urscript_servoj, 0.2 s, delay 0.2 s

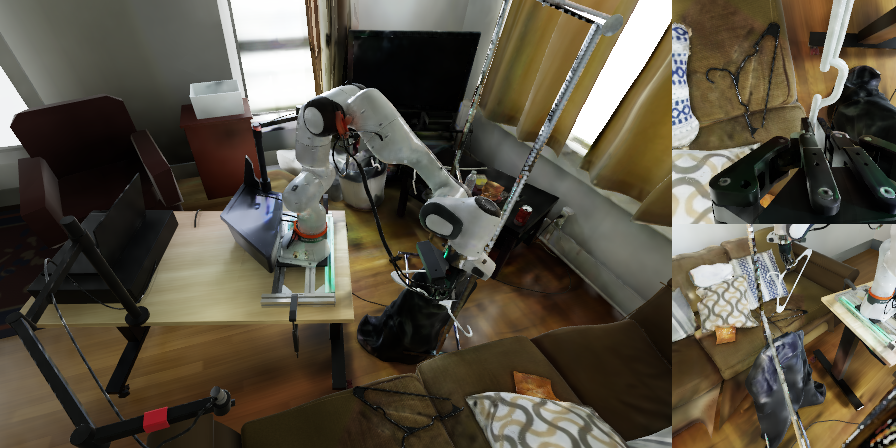R joints -29 6 -13 -122 -9 124 -41, 379 -379 532, -17 -7 -98, -6 100 -6, 6. Camera 67 -930 1342, 2 74 -67, 100 -3 0
servoj([-0.5051, 0.1131, -0.2238, -2.1282, -0.1529, 2.1576, -0.7085])
rq_move(237)

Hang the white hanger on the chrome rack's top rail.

servoj([-0.4029, -0.2113, -0.1135, -2.2590, -0.3870, 2.0084, -0.4896])
rq_move(255)
